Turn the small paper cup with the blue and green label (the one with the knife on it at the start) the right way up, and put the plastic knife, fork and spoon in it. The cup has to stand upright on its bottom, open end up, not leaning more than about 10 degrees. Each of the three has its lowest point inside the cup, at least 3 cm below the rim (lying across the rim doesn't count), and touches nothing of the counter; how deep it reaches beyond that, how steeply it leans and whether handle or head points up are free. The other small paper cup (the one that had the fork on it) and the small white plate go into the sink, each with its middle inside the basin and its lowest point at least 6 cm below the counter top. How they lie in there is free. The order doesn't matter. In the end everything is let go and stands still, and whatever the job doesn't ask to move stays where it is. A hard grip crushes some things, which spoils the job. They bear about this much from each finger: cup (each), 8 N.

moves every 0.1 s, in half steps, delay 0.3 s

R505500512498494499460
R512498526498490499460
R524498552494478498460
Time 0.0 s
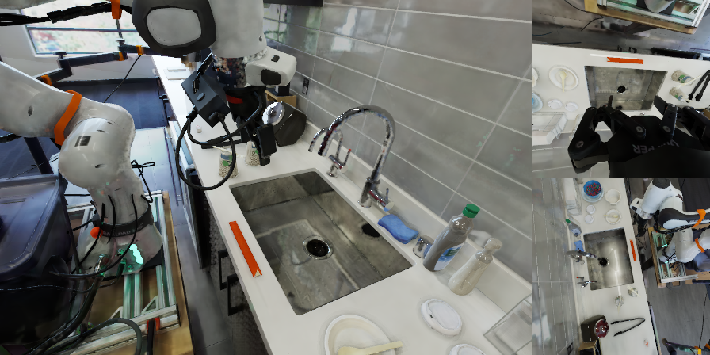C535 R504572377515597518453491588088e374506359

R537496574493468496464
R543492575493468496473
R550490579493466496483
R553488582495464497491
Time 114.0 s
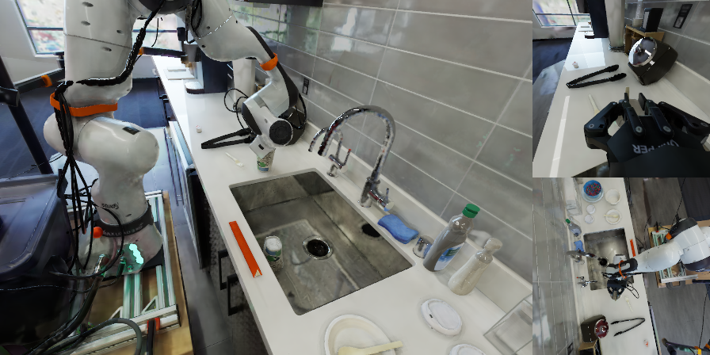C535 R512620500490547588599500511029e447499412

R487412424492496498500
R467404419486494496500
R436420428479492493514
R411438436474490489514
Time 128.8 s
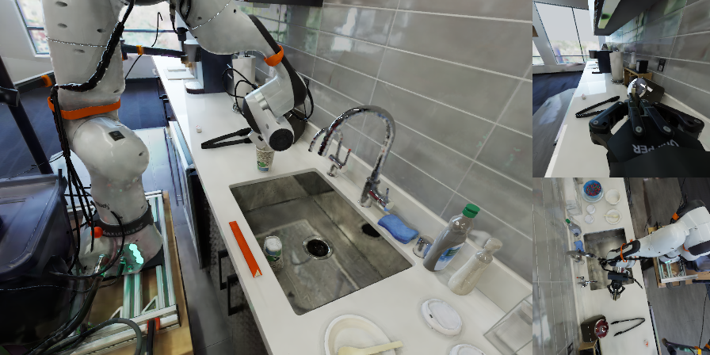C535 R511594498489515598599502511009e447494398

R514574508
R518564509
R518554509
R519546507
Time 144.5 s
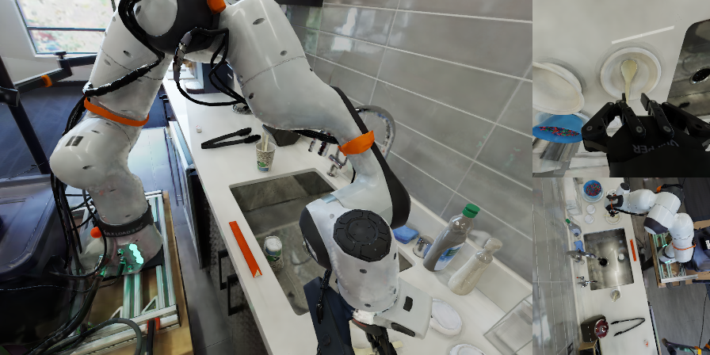C535 R568642316533594506482500598039e479511374

R508534484
R513530483
R515530481
R516532479
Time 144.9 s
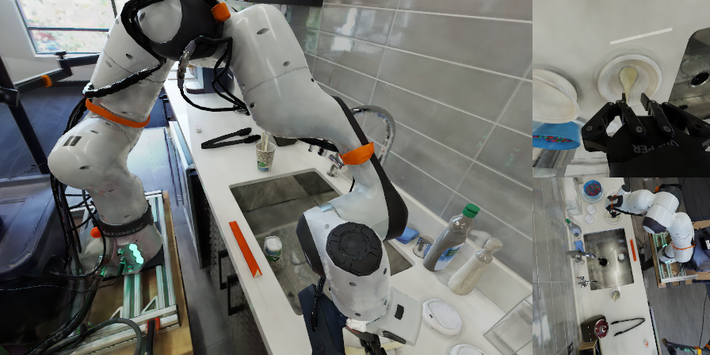C535 R566647316533594508480498598039e480512373

R516530479
R516528479
R516526477
R516522477
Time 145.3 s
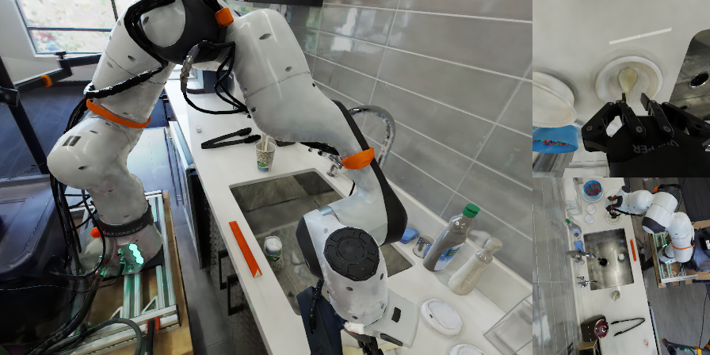C535 R566649317533594509480498598039e481513373

R514520477
R514518477
R514516477
R514516479494502498462
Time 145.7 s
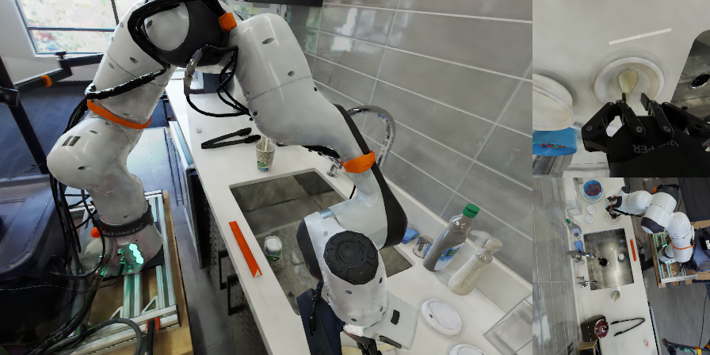C535 R566650317533594509480498598039e482514373

R514514479494502498462
R513514483496500499464
R509512488498500499474
R506508493498500499483
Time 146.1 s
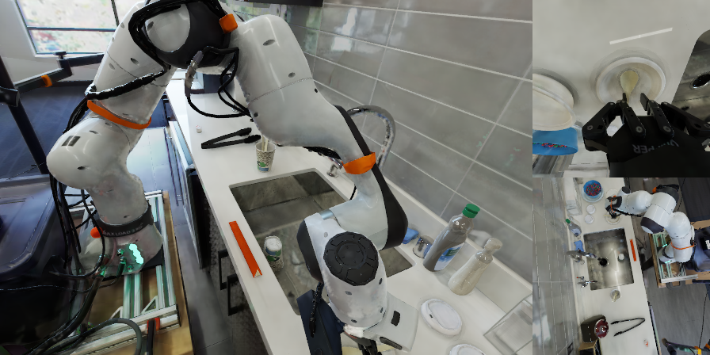C535 R566651316533594508480499598032e482515372

R500508500499500502492
R498508501
R495508503
R495508503
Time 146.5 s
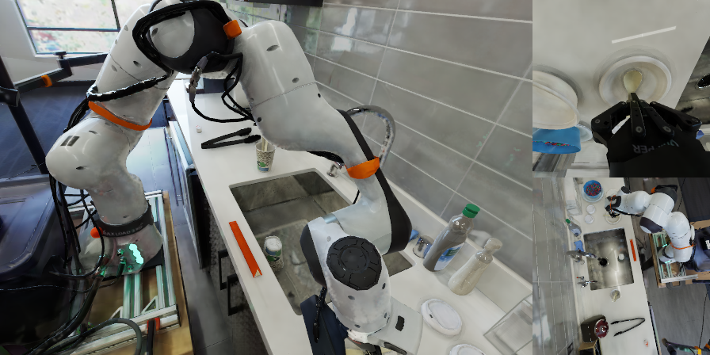C535 R568651314534594507480500598000e483516372

R495508503
R495508503
R495508503
R495508503
R495508503
R495508503
R495508503
R495508503
R495508503
R495508503
R495508503
R495508503
R495498503
R495490503
R495482503499500502538
R495474503499500502538
R493474502501500502535
R491476504501500502527
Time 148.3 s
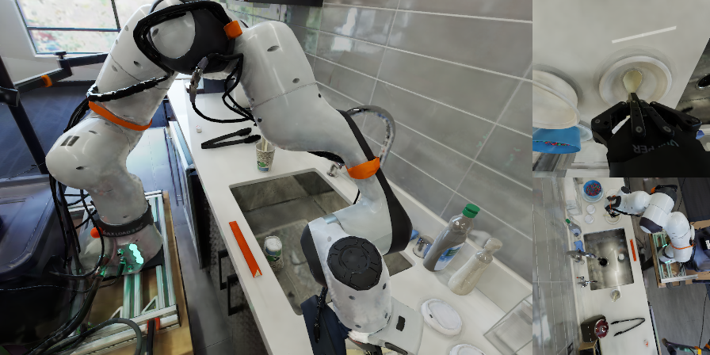C535 R569651314534594507480500598002e484517372

R491476504501500502518
R491476504501500502509
R491476504
R491476504
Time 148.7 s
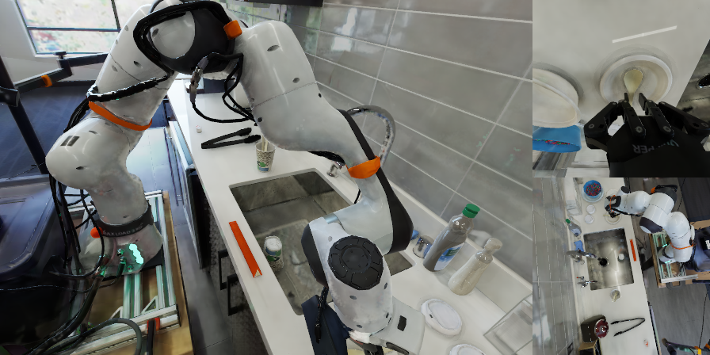C535 R569651313534594506480501598034e484517372

R492478508
R491484512
R488492513
R489500512
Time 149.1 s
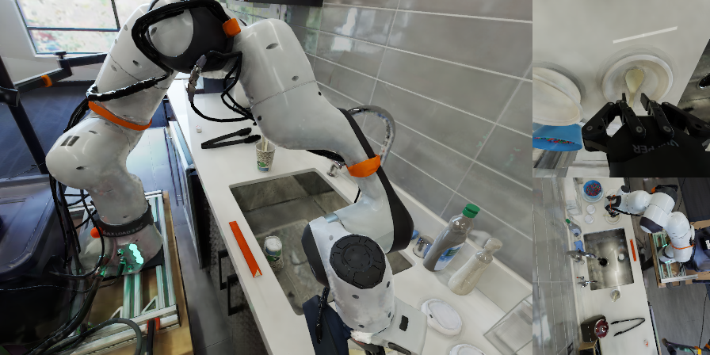C535 R569650312534594506480501598039e483516372

R492502506
R496504501
hold
hold
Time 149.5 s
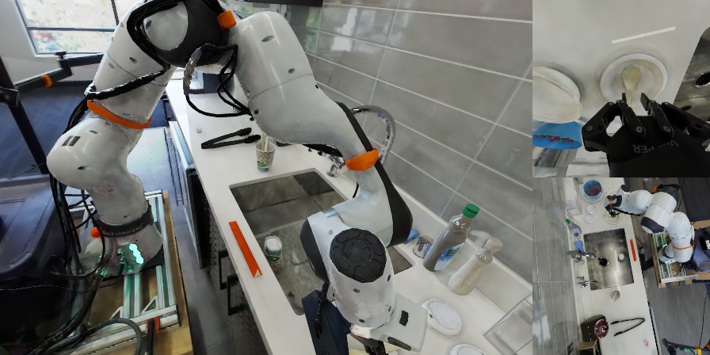C535 R568648314534594507480500598039e482514372

R502500499
R504500499
R504500499
R504500499
R504500499
R504500499
R504500499
R502500499
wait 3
R505504495
R510508494500498500500
R513514491
R513522489498496501500
R512528487
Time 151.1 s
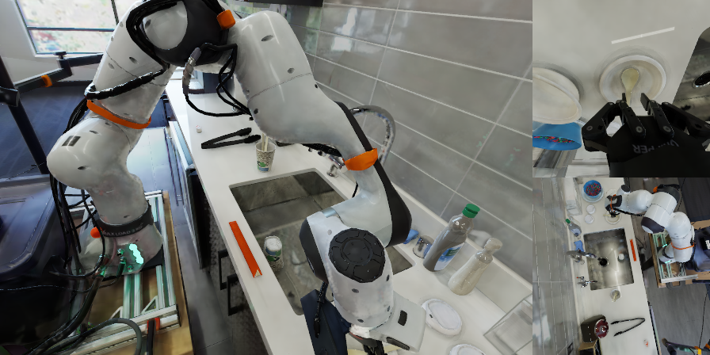C535 R568648314534594507480500598039e482514372

R509532488
R507534489
R507530489
R506526491
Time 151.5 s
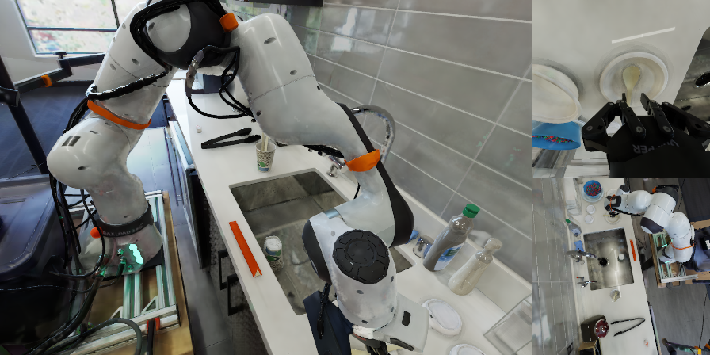C535 R569649314533594507479500598039e483515372

R506522491
R506518493
R506516493
R508514494
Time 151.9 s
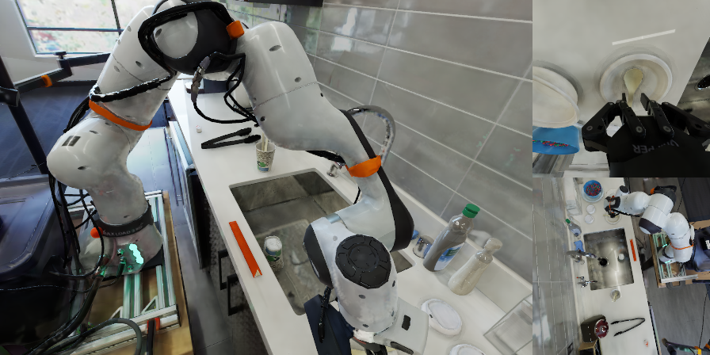C535 R569651314532595507479500598039e484517372

R508512494
R508512494501498496462
R506512493501500496462
R503508495501500498465
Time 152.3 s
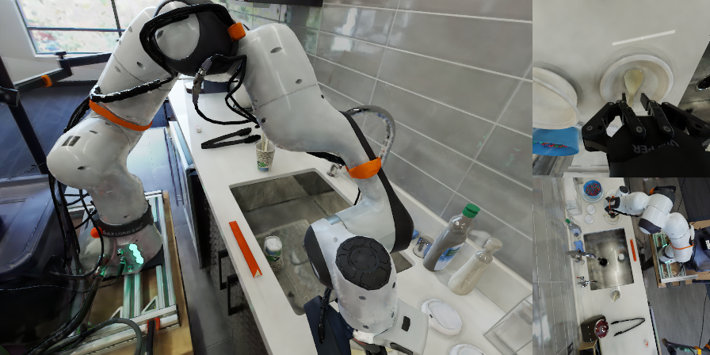C535 R569652313532595507478500598039e485518372

R503504497501500498474
R504500501500500500483
R501500502500500500485
R499500502500500500485
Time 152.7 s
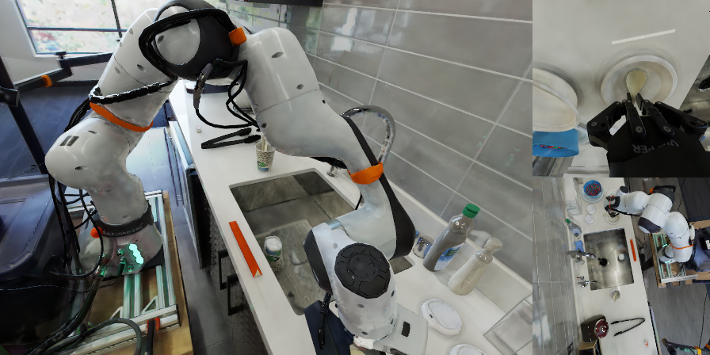C535 R570653313533594507478500598017e485519371

R499500502500502500485
hold
hold
hold
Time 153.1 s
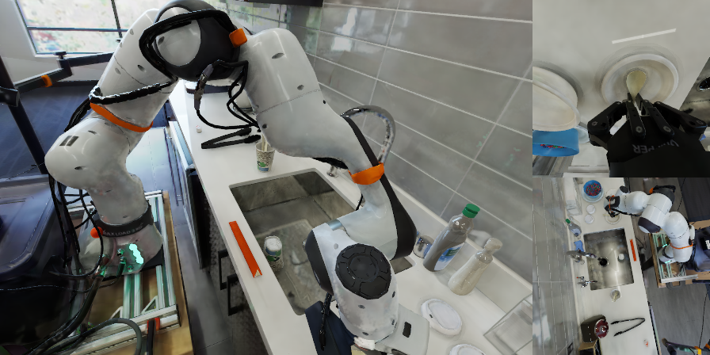C535 R570653313533594507478500597016e485519371

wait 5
R498488501
R497476503
R489454526505506505490
R482432547510510509490
R469428573515514512490
R458434592519516513490
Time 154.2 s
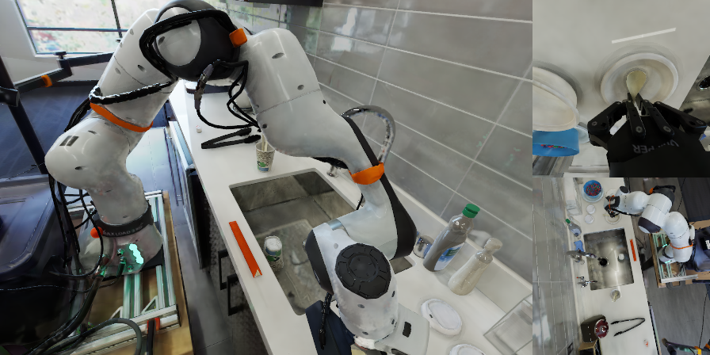C535 R571653313533594507479500598016e485518371

R447446602523518514490
R448460580519514513490
R446464579519514515490
R445466579521516516490
